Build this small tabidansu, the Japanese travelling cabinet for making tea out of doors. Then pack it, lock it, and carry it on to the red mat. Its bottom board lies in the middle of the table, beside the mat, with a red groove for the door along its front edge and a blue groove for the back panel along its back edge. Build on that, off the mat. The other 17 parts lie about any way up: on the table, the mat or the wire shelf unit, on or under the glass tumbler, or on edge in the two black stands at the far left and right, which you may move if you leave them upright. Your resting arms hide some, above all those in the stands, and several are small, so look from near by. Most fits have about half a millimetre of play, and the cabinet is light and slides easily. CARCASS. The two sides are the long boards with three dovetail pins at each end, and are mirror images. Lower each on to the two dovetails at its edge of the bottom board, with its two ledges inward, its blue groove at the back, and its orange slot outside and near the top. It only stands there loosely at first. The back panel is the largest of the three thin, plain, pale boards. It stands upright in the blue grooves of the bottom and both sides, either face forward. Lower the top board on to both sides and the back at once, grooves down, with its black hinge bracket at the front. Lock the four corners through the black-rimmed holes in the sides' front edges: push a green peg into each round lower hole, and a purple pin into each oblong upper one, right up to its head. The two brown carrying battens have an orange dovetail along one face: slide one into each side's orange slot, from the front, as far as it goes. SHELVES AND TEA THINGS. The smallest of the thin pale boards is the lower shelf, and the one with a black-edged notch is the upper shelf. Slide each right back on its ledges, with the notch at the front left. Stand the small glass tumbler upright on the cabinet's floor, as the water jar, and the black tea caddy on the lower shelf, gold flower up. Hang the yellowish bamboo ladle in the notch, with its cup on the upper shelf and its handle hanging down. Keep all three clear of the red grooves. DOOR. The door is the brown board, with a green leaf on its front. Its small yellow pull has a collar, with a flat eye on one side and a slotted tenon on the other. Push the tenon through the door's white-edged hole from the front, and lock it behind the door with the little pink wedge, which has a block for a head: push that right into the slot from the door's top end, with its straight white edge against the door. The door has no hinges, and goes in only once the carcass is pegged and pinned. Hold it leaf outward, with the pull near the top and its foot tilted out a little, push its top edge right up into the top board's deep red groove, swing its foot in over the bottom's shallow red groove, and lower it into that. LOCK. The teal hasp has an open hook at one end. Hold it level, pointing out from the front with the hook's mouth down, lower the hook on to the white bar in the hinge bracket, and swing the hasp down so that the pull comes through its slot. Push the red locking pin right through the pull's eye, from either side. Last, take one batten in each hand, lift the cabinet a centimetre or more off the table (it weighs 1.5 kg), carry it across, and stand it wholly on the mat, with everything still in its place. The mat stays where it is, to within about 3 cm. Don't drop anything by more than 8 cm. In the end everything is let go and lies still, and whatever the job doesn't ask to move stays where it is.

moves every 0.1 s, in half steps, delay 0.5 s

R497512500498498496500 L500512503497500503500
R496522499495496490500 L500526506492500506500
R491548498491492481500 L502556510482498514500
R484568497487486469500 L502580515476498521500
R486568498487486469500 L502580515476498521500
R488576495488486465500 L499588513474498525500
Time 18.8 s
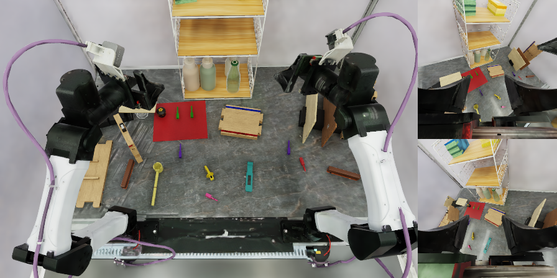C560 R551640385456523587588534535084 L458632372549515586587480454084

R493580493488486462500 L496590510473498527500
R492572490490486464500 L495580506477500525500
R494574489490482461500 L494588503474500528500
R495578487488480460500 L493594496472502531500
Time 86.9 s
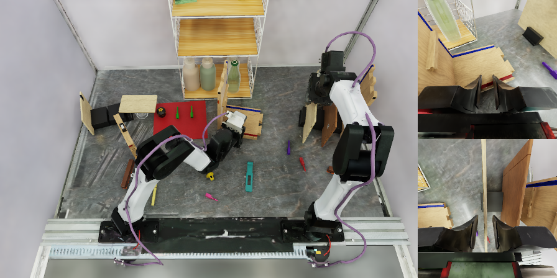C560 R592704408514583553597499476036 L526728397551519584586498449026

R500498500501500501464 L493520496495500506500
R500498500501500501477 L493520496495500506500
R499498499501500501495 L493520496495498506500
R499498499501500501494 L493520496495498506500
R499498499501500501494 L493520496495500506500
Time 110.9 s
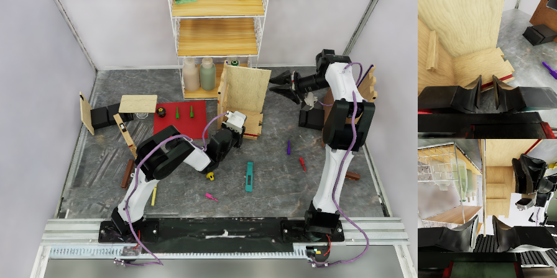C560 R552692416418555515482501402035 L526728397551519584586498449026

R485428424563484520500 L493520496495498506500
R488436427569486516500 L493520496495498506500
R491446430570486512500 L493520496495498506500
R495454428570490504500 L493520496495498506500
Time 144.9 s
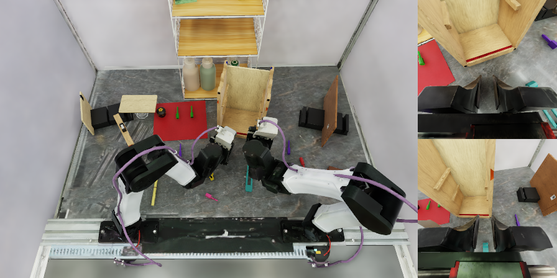C560 R537702376514519597599504485030 L514729379548529583586503449025

R525494485501510490500 L507486507504500496500
R528494490501510490500 L504492504
R525496490501510490500
R525496490499510489500 L500506500
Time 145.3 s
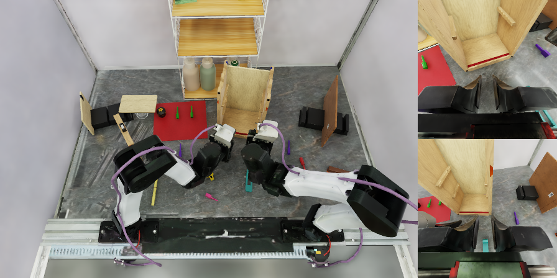C560 R537702373514520597599505485030 L515725380549523584586500450025

R525496490498508490500 L499508499
R521496492500506492500 L499506499
R514496496500504494500 L497506500
R507498498 L499506499
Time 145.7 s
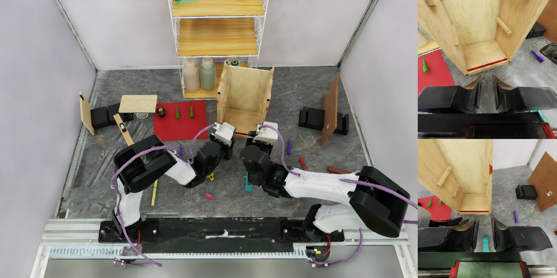C560 R537702372515519597599505484030 L516722381550519585586498450025

R503504500 L499508499
L499506499
L499506499
L499506499
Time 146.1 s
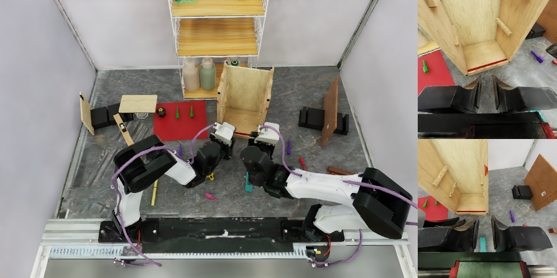C560 R540701371518518597598502481030 L516722381550519585586498450025

L499506499
L499506499
L499506499
L499506499
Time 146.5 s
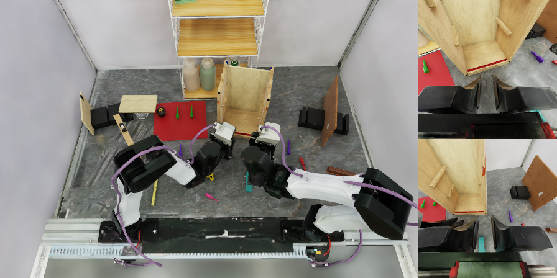C560 R541701371519519596598501480030 L516722381550519585586498450025

L497506500
L499506499
L501504499
L501504499
hold
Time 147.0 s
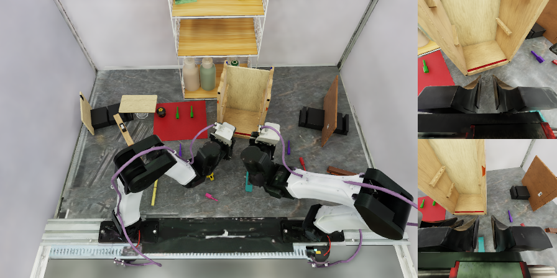C560 R541701371519519596598500480030 L516722381550519585586498450025

hold
hold
R499496501501498501500 L496498499499500499520
R500494503503496503500 L492496500497498500520
R504488504503488503500 L480488498494494500514
